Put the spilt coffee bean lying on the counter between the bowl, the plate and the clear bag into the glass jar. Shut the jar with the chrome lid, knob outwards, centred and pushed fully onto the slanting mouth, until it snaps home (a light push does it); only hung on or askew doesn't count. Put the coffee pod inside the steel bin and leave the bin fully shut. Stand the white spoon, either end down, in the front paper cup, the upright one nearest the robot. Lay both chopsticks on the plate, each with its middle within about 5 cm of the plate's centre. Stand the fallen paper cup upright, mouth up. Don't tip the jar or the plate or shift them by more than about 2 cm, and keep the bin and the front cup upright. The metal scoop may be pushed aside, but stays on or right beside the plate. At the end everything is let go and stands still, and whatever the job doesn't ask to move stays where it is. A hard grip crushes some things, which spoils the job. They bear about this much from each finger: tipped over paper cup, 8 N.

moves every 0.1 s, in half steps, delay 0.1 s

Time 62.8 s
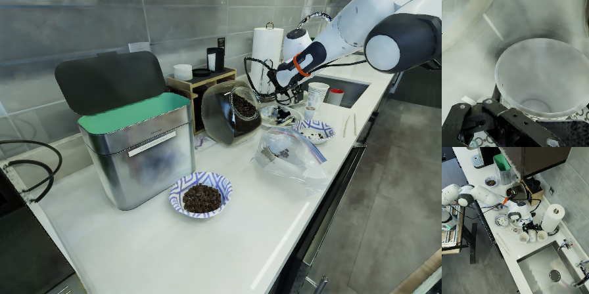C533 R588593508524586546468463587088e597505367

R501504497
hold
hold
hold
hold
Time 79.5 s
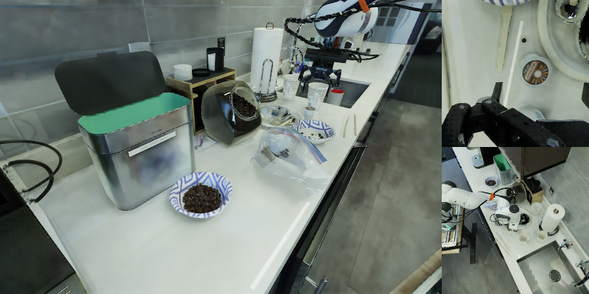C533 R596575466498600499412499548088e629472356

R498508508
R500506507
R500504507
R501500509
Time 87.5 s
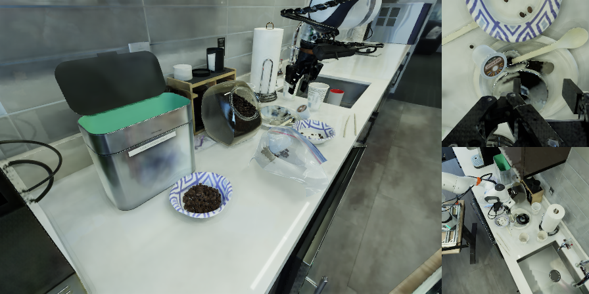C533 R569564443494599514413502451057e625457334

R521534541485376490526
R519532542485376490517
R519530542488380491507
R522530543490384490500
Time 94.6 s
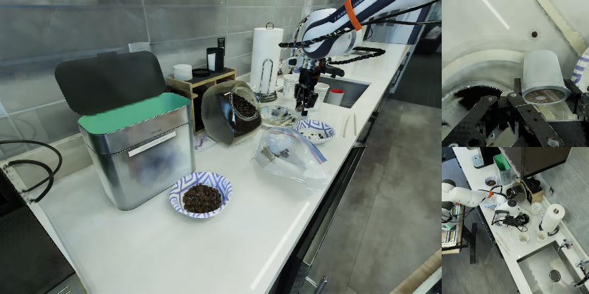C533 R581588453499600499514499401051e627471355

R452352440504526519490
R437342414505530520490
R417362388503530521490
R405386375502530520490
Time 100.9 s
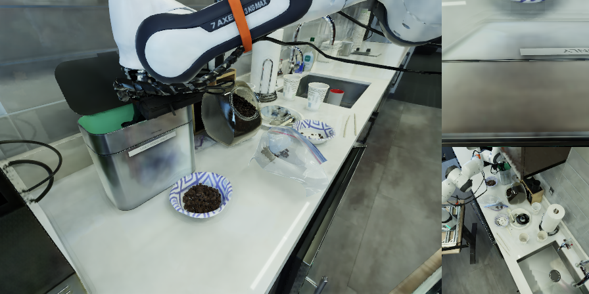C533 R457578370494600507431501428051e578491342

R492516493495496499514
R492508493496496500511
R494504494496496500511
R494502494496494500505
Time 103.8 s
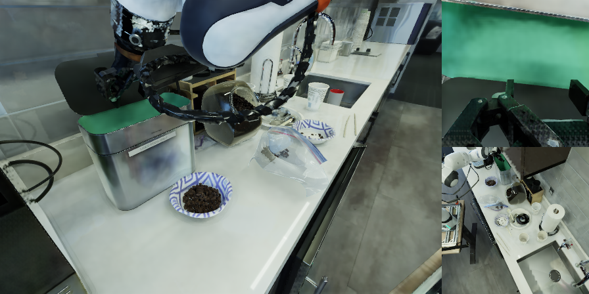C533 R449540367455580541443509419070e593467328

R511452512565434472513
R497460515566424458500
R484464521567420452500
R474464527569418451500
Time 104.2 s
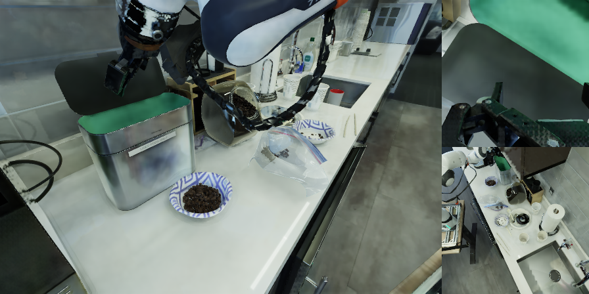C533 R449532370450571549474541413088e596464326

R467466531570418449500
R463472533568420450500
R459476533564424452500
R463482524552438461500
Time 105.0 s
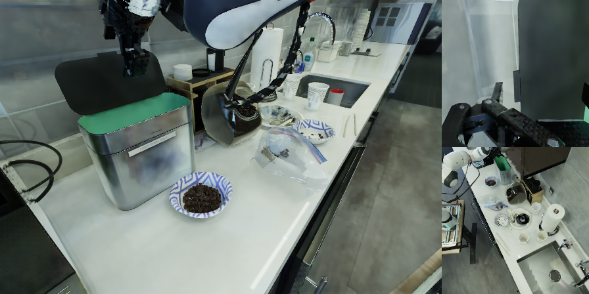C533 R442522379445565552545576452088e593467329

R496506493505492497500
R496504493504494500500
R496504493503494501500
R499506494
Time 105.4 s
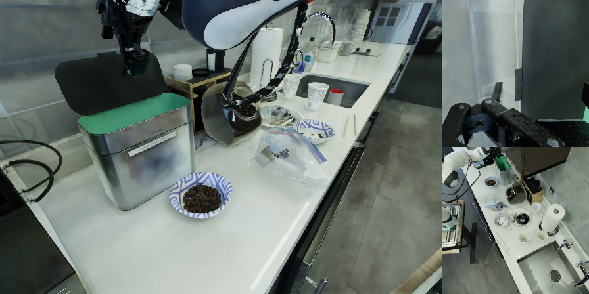C533 R442522379445565552547576455088e592468330

R500506496
R500504496
R500502496
R501500495
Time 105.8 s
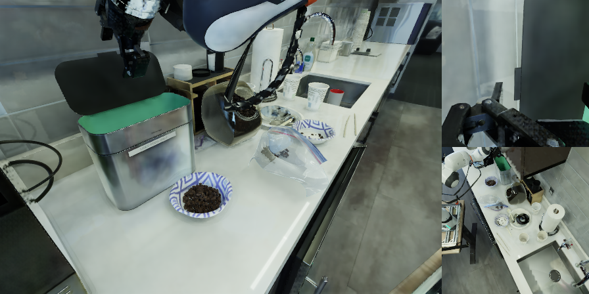C533 R441523379444565552548576456088e592468330

R502500496
hold
R503502498
hold
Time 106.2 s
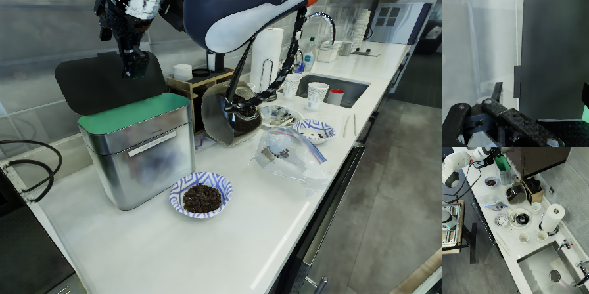C533 R441523378444565551548576456088e592468331

hold
R503498501
R503496501
R503496501
R500500504
R497506506
R488516516
R477528525
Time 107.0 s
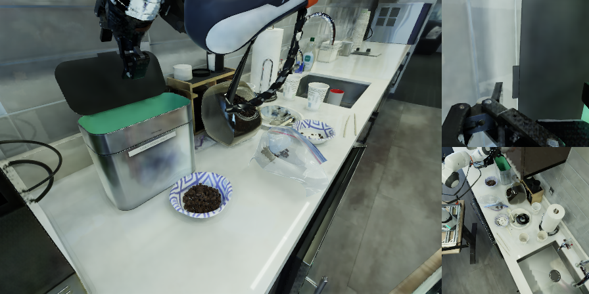C533 R441523378444565551548576456088e592468331

R473538525500502500491
R466544522500502500491
R479528503500500500478
R494512485499500503485
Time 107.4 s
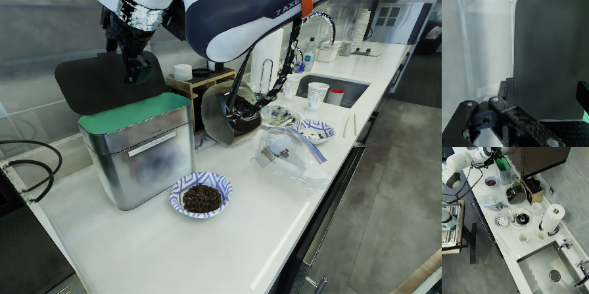C533 R441527381445565552548576456077e591470332

R510502469498500501488
R525504458
R537504449498500497475
R548502443498500497475
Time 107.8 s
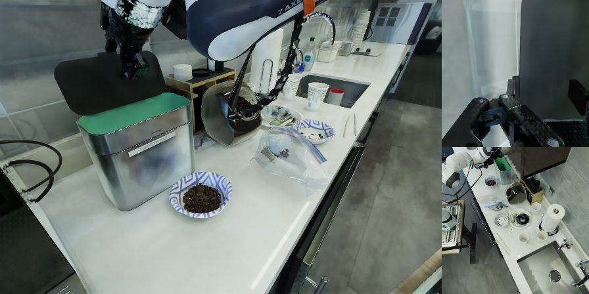C533 R441525380443563553546577457062e592468331

R561504437497500495479
R570514430496500493489
R574524437495502496500
R574530444
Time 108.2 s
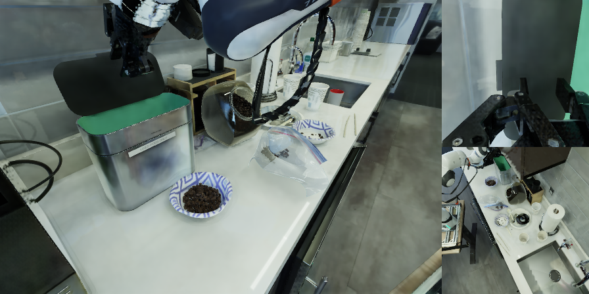C533 R447525371443564552547577457038e597463326

R570546453
R564556459
R554554469
R546548476
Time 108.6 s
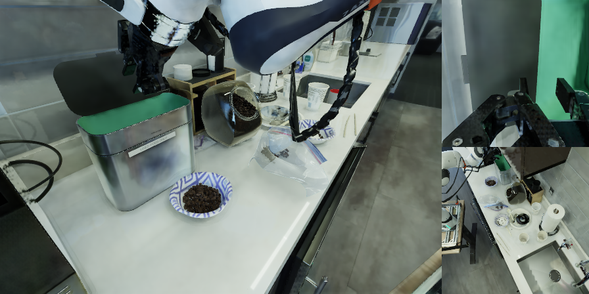C533 R455532363444565551548576456038e602459321

R536536479
R530528480
R524520482
R521514484
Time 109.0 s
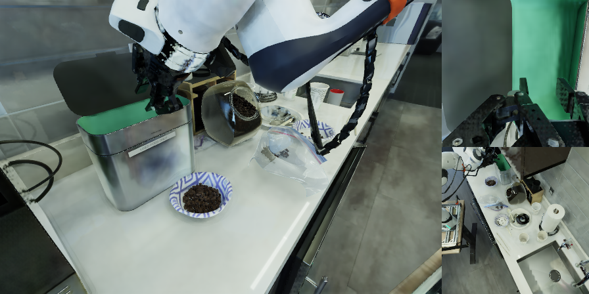C533 R460539361445566551548575455038e603458320

R518508483
R516504484
R522498478
R530494471
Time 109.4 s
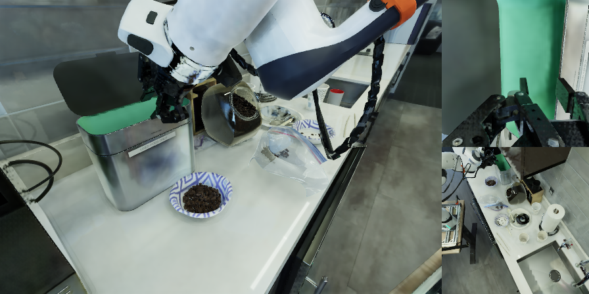C533 R463543358445566551548575455038e604457318

R539484464
R546476460
R542472464
R539474471
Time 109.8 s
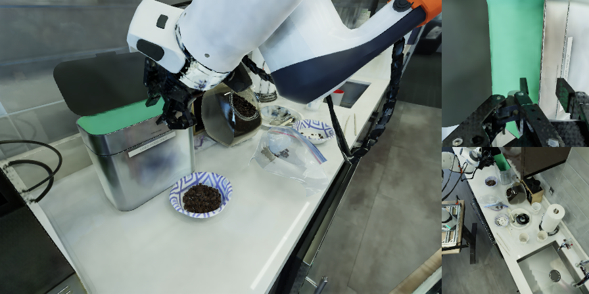C533 R467543353444566551548576456038e607455314

R527478482
R515484489
R508488493
R502492496
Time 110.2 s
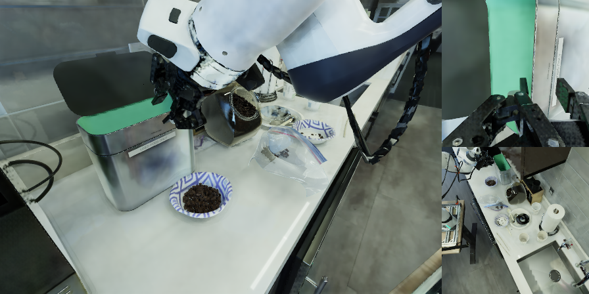C533 R471541351444564552548576457038e611453310

R500492496
R500492496
R500490496
R498492497
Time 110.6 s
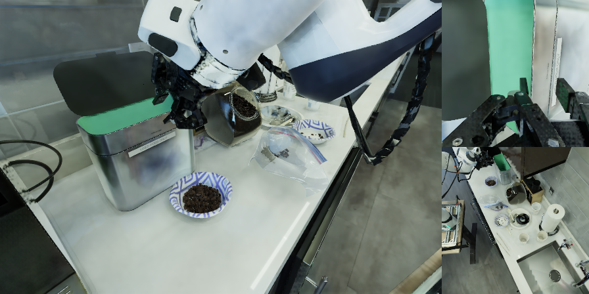C533 R472541350444565552547576456038e611453310

R499496498
hold
hold
hold
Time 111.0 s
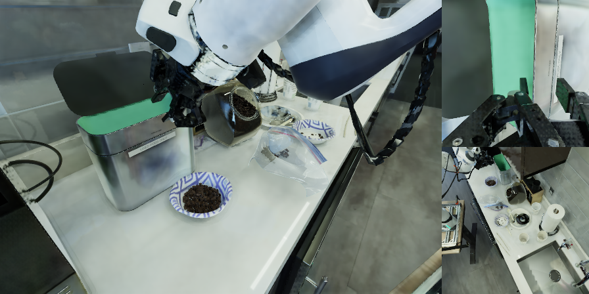C533 R471540350444565552546576455038e612453309

hold
hold
hold
hold
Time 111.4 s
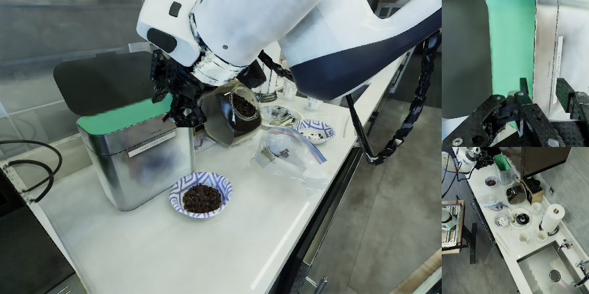C533 R471540350444565552547576456038e612453309

R494490506500500500540
R488480511500500500540
R469456530500500500540
R450434545501500502536
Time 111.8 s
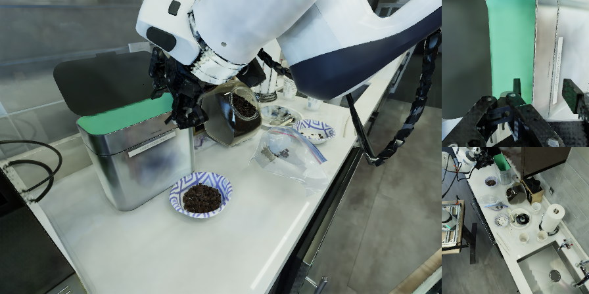C533 R471539350445565552548576455057e612453309

R425428566501500502526
R406434581501500502517
R390456593500500500507
R377474598
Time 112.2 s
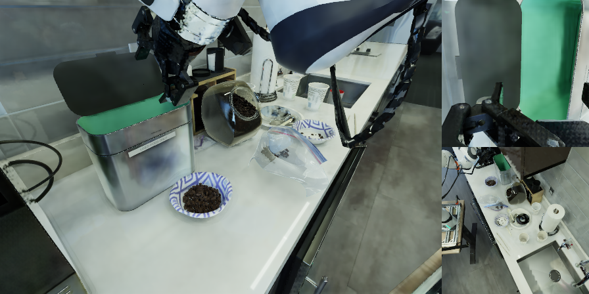C533 R464527359444564553547577457088e610454312

R368486603
R363490604
R380504587
R396518571
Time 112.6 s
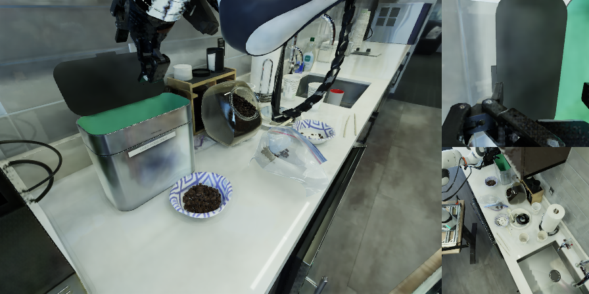C533 R450522373444564553547577457088e600460322

R416532555
R431536544
R450536533
R466536524
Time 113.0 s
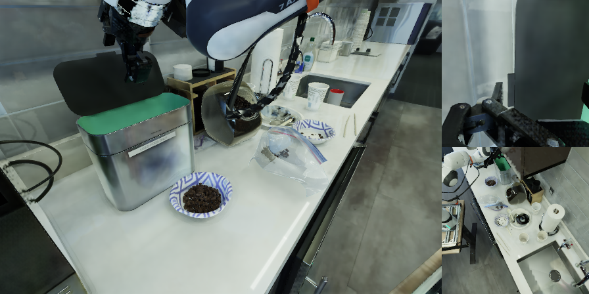C533 R441526379444565551548576456088e591468328

R480532514502502499492
R491526505503502501492
R501516497503502501493
R510522490
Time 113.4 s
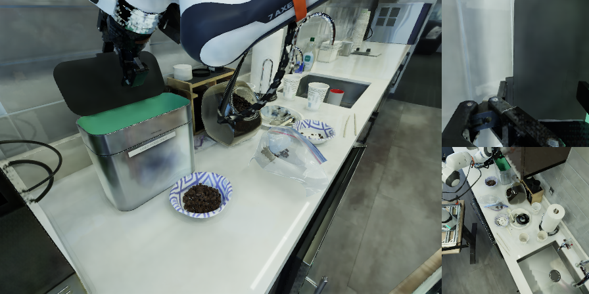C533 R439529380444565551548576456080e589470329

R513520486
R516520484
R514522485
R513522486
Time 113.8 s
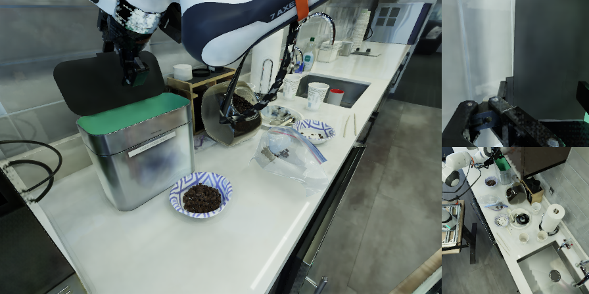C533 R440528380444565551549576457079e589470329

R510524490
R508524491
R507526492
R507526492
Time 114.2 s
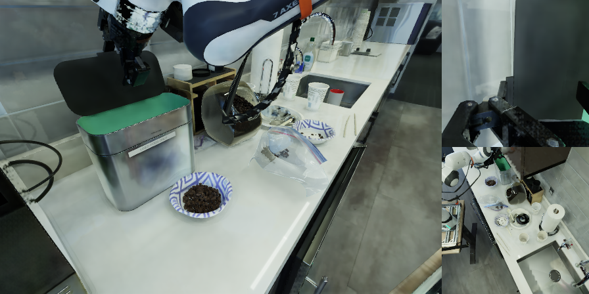C533 R440528379444565552548576457079e590469329

R507526492
R507526492
R506526494
R506526494
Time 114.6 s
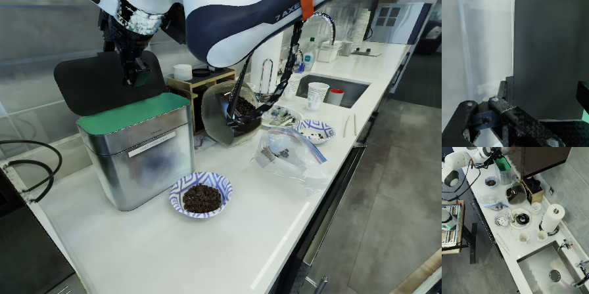C533 R440528379443564552547577457079e590469328

R506526494
R506526494
R506526494
R508524491
R512522489
R520518482
R526512476
R532508468497502499488
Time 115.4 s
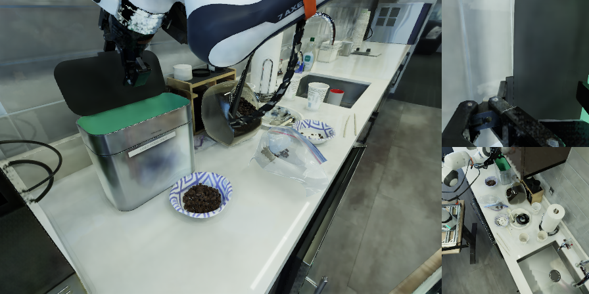C533 R441528379443564552547577457079e591468328

R539506464497502499488
R543504459496502498475
R547508457495502496484
R550506455496500498473
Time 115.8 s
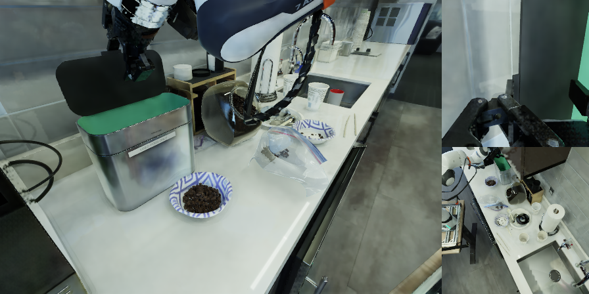C533 R444525375443563553547578458066e594464325

R553510451494500497484
R553530451494502497488
R552532459496502500495
R549536465
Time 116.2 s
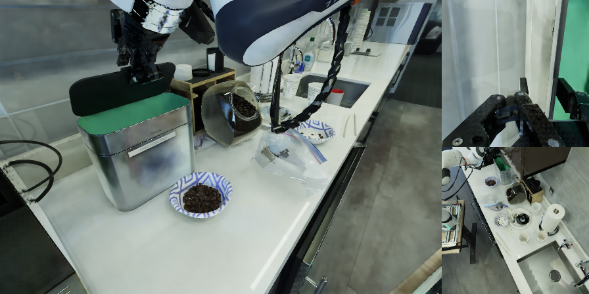C533 R451527368444565552549576458038e599460321

R545536470
R540532477
R533526481
R526516485503502505500
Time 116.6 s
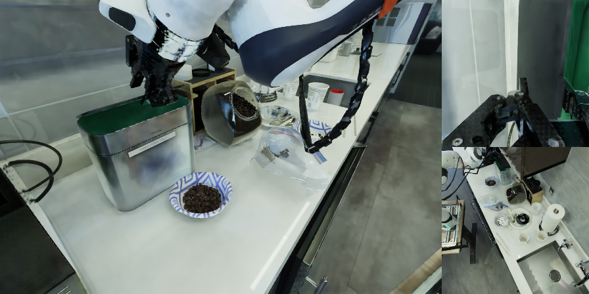C533 R458537361445567551550575456038e602458318

R520508486503502505500
R515500489503502505500
R511496491503502505500
R511494491501502506500
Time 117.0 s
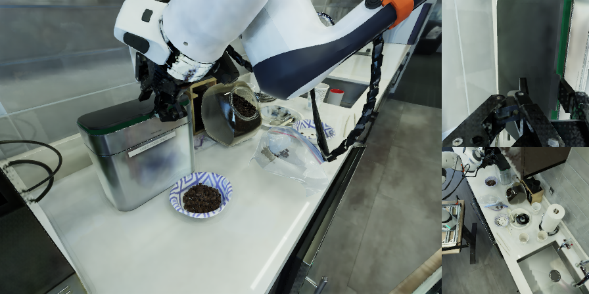C533 R462542358446566551550575456038e603457317

R511498491
R517488486503500505500
R521478481503500505500
R530466471503500505500
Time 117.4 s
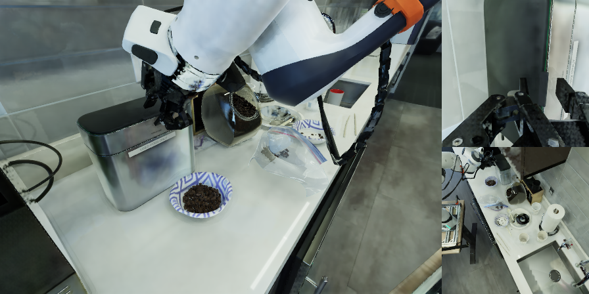C533 R465546356446567551550574455038e604456315

R537458465504502507500
R534458471503502505500
R528460477503502505500
R516466488
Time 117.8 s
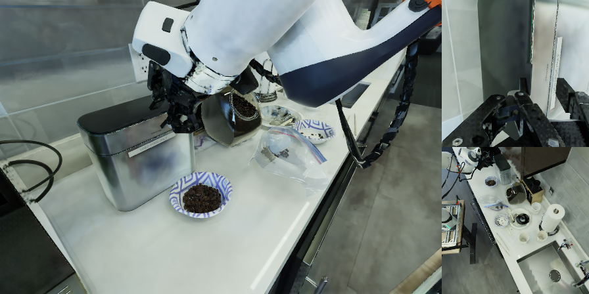C533 R470544351445566551550575456038e609454311

R507472496
R498478501
R494480501
R492480502
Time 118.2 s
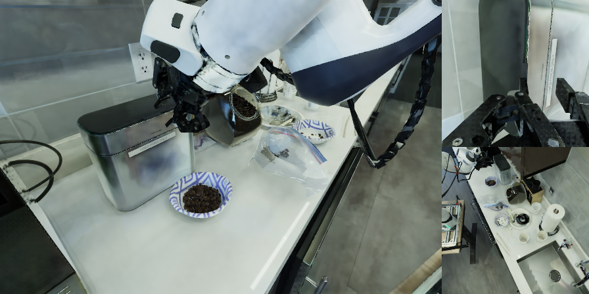C533 R473543350445566552550576457038e611453309

R490478503
R490480503
R492484502
R492490502
